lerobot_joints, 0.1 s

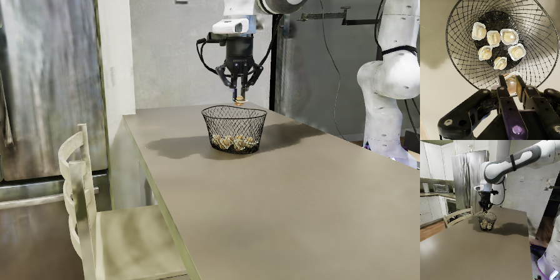R joints -7 -5 8 -119 1 114 -81, 525 12 162, 0 0 -100, -99 12 0, 19. Camera 924 1014 334, -29 -92 -27, -95 30 -1
{"j1.pos": -6.5, "j2.pos": -5.4, "j3.pos": 7.5, "j4.pos": -118.9, "j5.pos": 0.8, "j6.pos": 113.8, "j7.pos": -81.1, "grip.pos": 21}

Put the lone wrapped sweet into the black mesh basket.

{"j1.pos": -6.8, "j2.pos": -3.6, "j3.pos": 6.8, "j4.pos": -122.6, "j5.pos": 0.5, "j6.pos": 119.0, "j7.pos": -82.0, "grip.pos": 21}
